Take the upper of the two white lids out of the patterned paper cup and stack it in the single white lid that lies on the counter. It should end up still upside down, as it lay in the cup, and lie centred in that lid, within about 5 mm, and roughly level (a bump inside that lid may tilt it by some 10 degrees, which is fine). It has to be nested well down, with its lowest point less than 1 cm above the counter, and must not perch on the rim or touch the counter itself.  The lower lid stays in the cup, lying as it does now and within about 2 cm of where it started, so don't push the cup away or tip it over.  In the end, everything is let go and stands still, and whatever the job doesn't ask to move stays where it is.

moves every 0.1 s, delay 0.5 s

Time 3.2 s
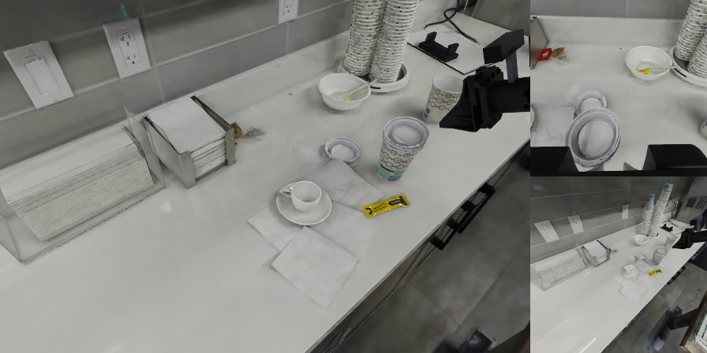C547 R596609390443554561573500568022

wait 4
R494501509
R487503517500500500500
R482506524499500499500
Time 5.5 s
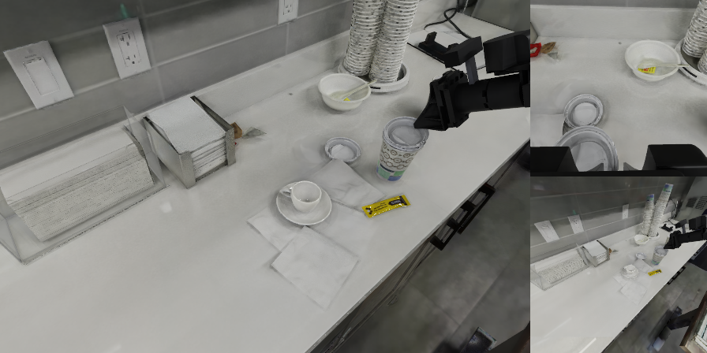C547 R588618400444558559573500568022

R495500507502501501493
R496500507502501501492
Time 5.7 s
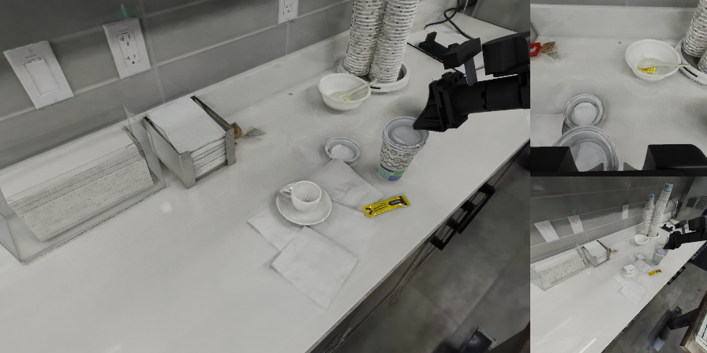C547 R588619400444558559573500568022

R497499506502501501495
R499498504501500501495
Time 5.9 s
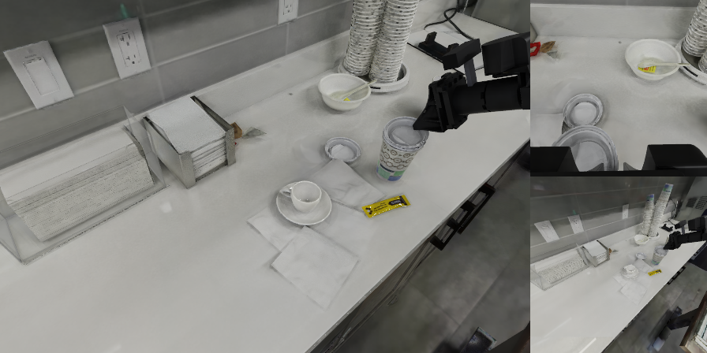C547 R588619400444558559573500568018

R500498502501500500495
R500498501500500500495
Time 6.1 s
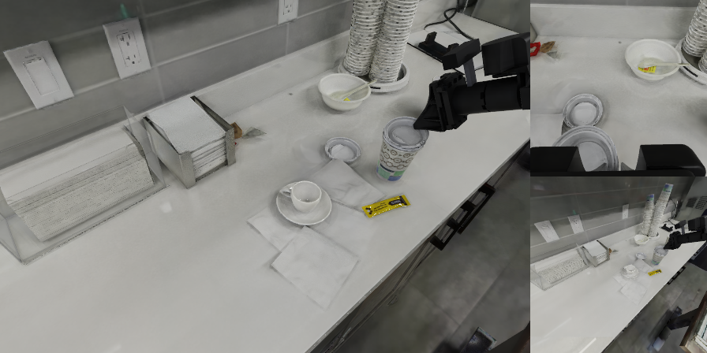C547 R588619400444558559573500568013

R499494500500500500505
R500490500
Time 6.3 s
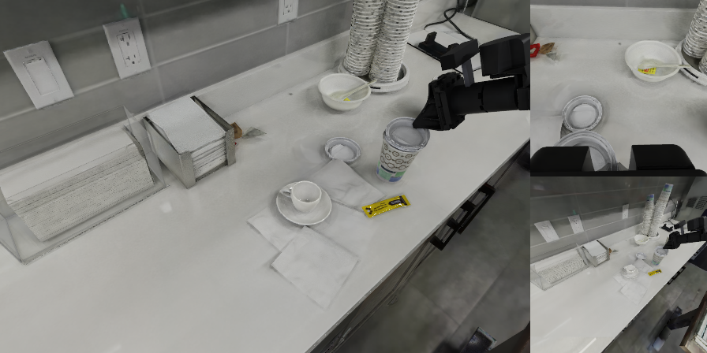C547 R587619401444557560573500568007

R500484498
R502480496
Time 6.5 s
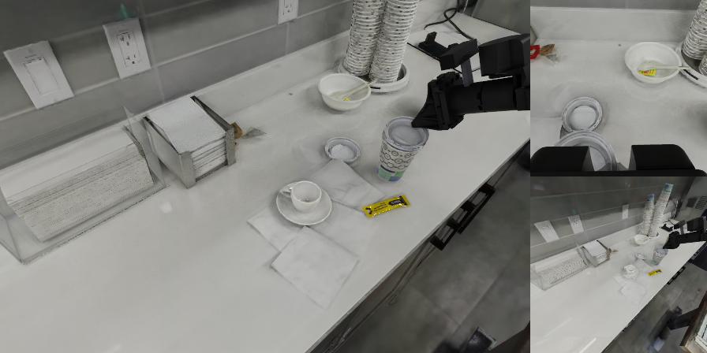C547 R587619402444557560573500568007

R502477495
R503477494497500498500
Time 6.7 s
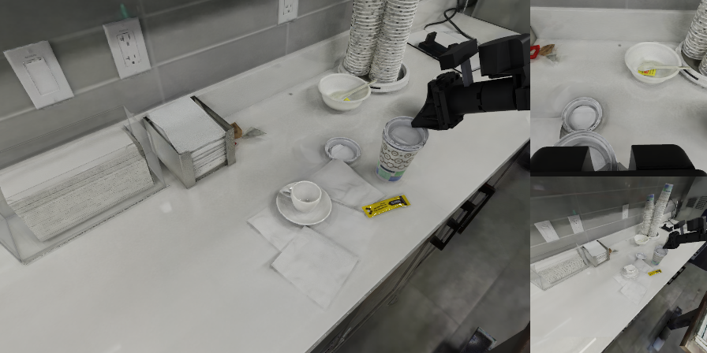C547 R587619402444556560573500568007

R504489493496500497500
R505501491495500497500
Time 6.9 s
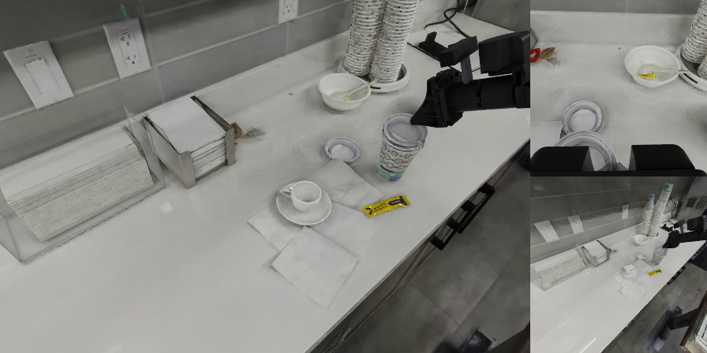C547 R586617403443555561573500568007

R505511490495500496500
R504512491495500496500
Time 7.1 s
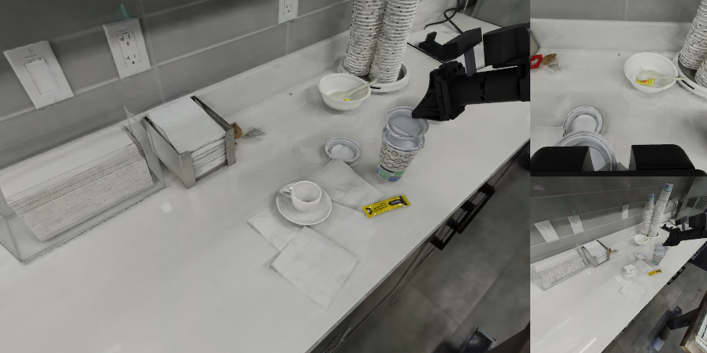C547 R586613404442554562573500568007

R504510492496500497500
R503510492496500497500
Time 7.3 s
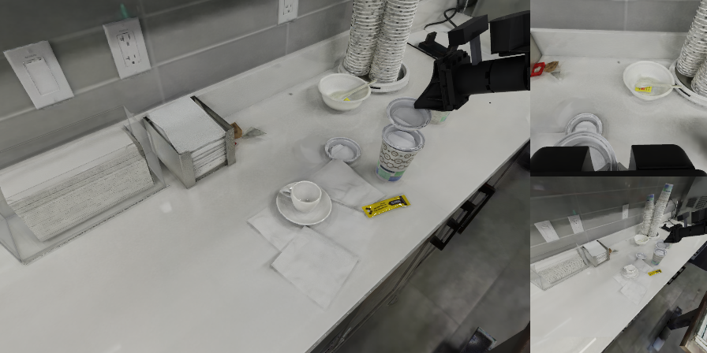C547 R585607404442552563573499568007

R502509493497500498500
R502507495497500498500
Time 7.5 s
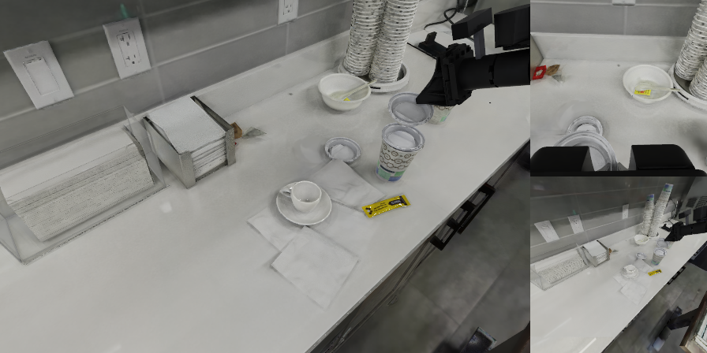C547 R585605404442552563573499568007

R501503496
R500498498
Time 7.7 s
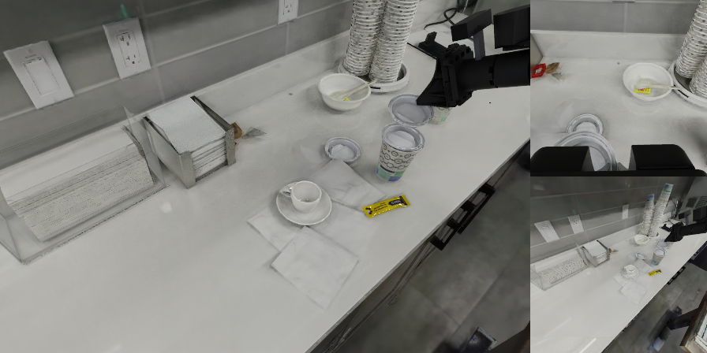C547 R586606404442553562573499568007

R499495500
R498494501
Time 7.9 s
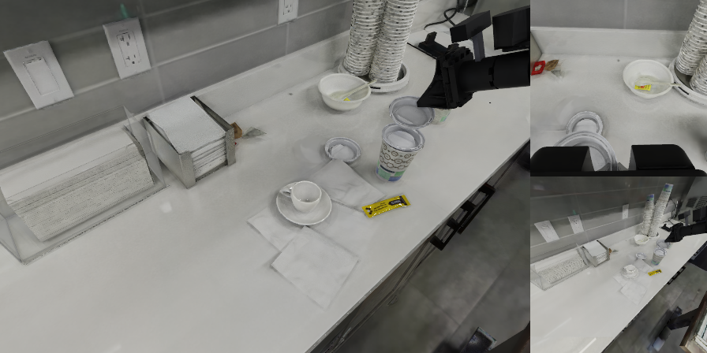C547 R586607403443555562573499568007

R499494501
R499495501
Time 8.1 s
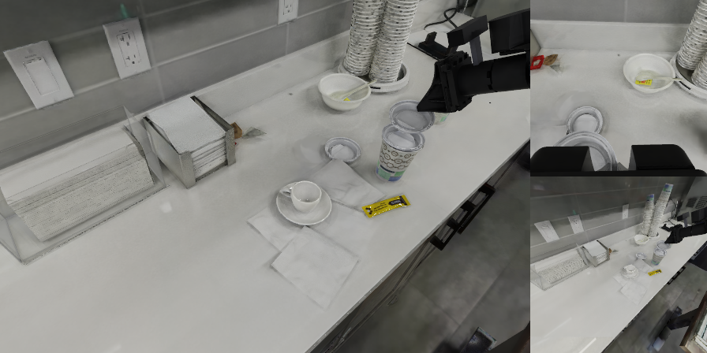C547 R587609402444557560573500568007

R499495502
R499495501
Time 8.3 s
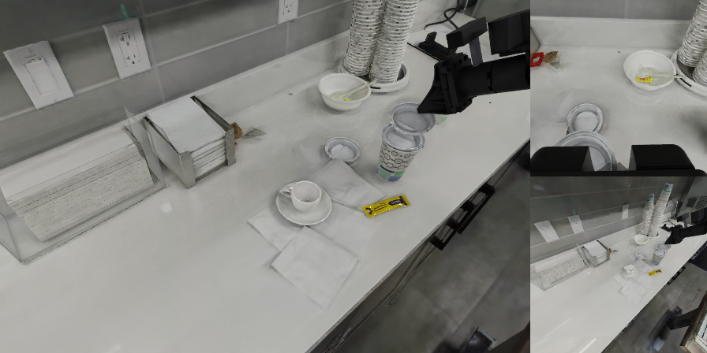C547 R587610402444558560573500568007

R499496501
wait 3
R497499513502496502500
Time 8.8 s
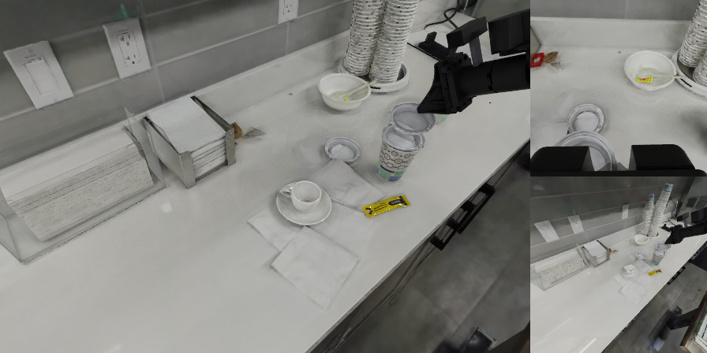C547 R587609402444557560573500568007

R494499525504493505500
R492501538505489507500
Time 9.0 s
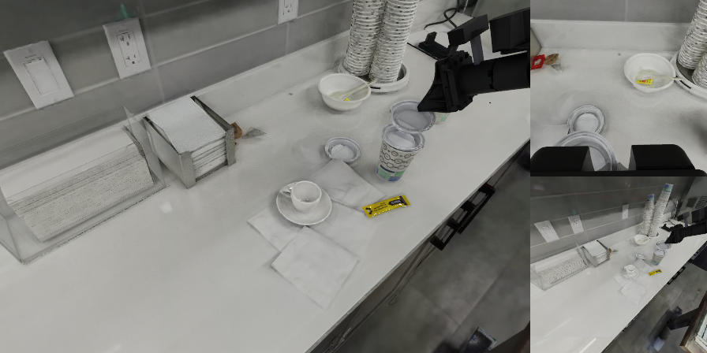C547 R587608402444557560573500568007

R491505545506487508500
R492506544506486508500
R490508541505484509500
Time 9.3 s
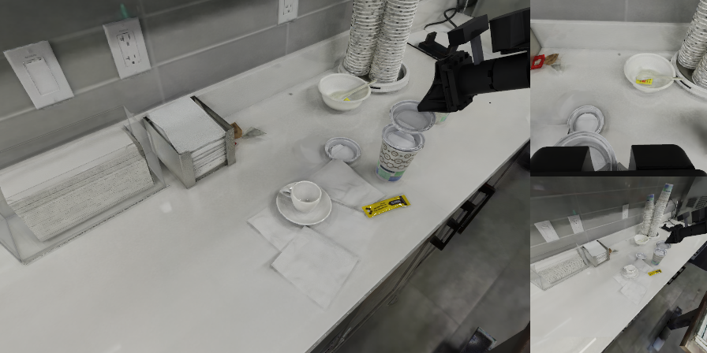C547 R587608402444557560573500568007

R488509538505482511500
R488509537505481511500
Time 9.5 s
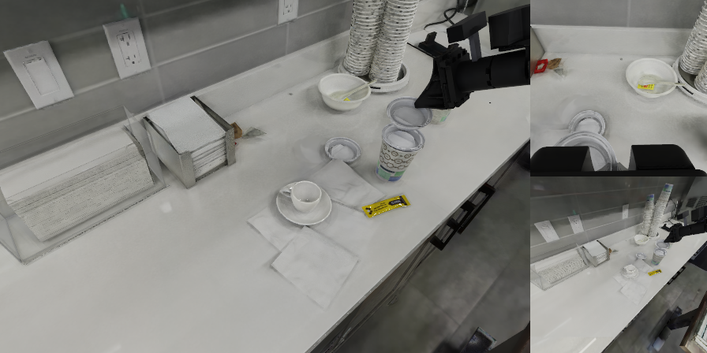C547 R585607405441554560571501570007

R488520529504480511500
R488531521502479511500
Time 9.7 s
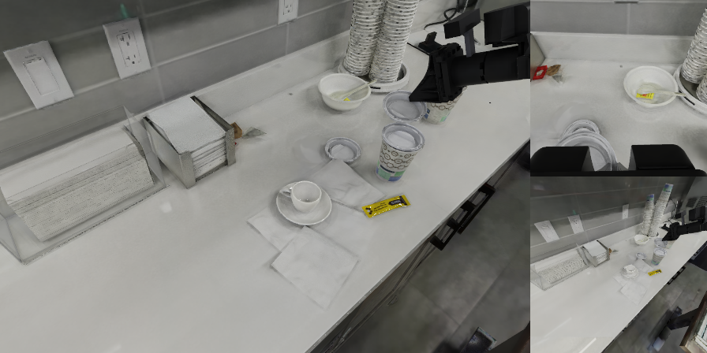C547 R584609413437551558569503573007

R489534511500481509500
R484536504501480508500
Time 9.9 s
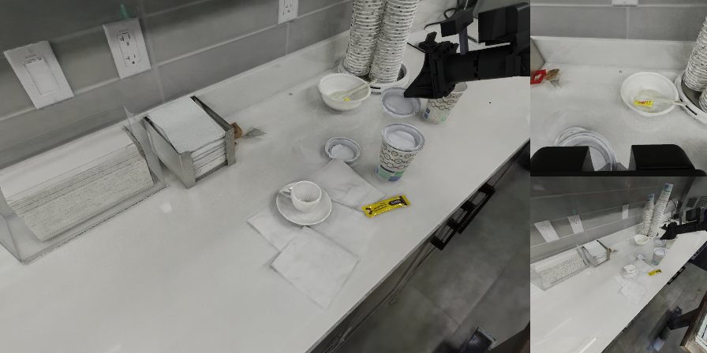C547 R583611419432548555565505576007

R482533498502481508500
R483527495504482507500
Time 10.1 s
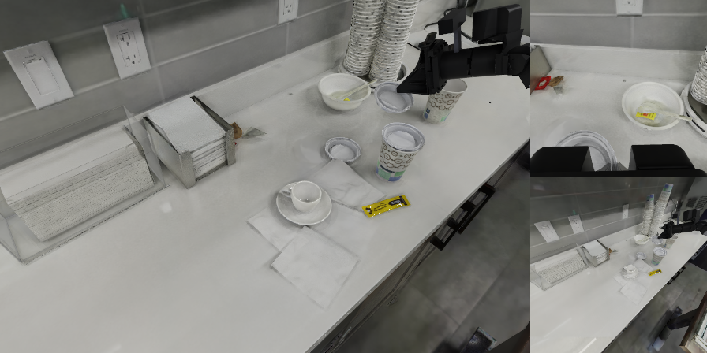C547 R582612426425542551559507581007

R488518495504486506500
R489518496503487505500
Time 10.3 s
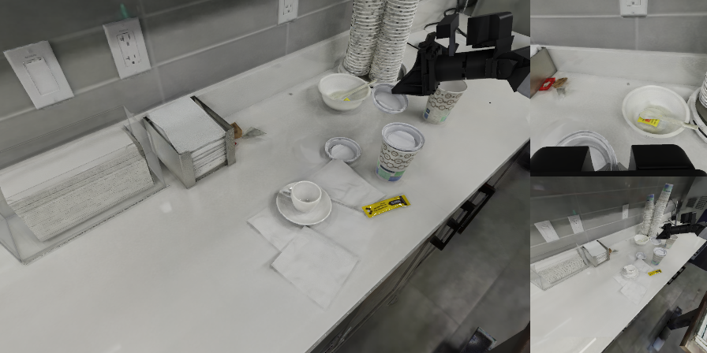C547 R581617430420539545552510585007

R490520495503488504500
R490523495502489503500
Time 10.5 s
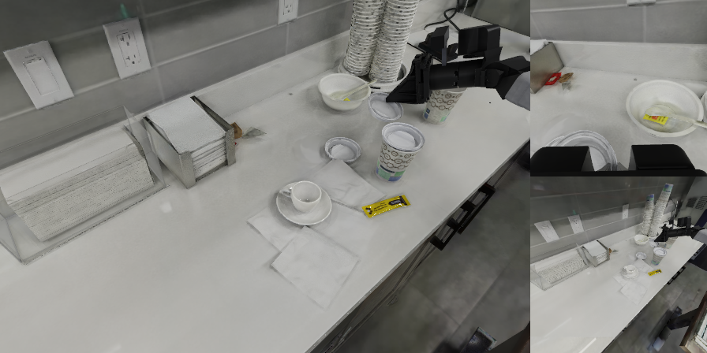C547 R579624431415537538546514588007

R491522495502490502500
R492520495501492501500
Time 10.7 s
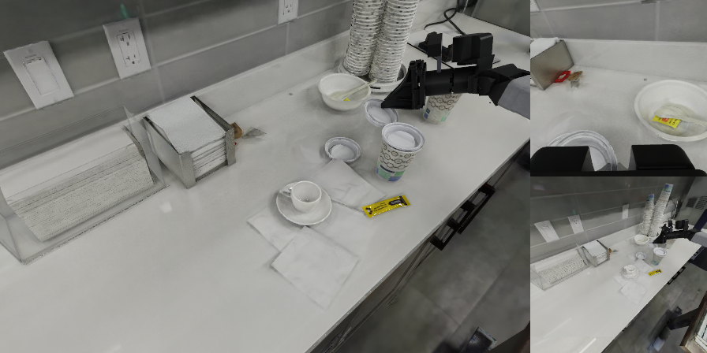C547 R577627430412534532539515591007

R492519495501492501500
R492516495501492501500
